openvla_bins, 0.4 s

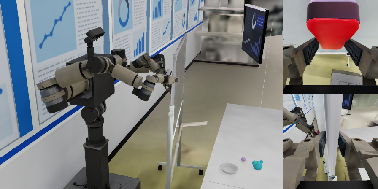R 184 -88 1787, 44 -4 90, 89 18 -43, 22. L 219 -9 2159, 59 79 16, -20 34 -92, 50. Camera 1036, 0 -94 -34

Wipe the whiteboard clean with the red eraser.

128 128 128 128 128 128 50 131 120 145 128 128 128 153
